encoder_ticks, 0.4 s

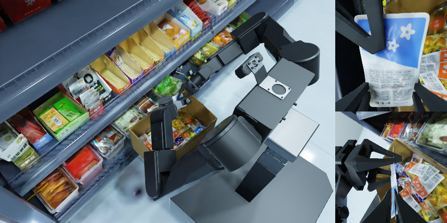R joints -64 42 105 -102 -113 5 10, 364 -22 487, 13 88 -46, 50 -46 -73, 5. L joints 23 -22 -35 110 -11 -64 -42, 388 37 458, 49 -47 -74, -72 26 -64, 57. Camera -86 559 1455, 38 -42 -83, -74 -67 0
1317,2522,3241,884,764,2106,2157,5,2306,1799,1647,3297,1918,1315,1570,57

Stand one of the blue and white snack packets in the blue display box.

1317,2522,3241,884,764,2106,2157,4,2306,1799,1647,3297,1918,1315,1570,53
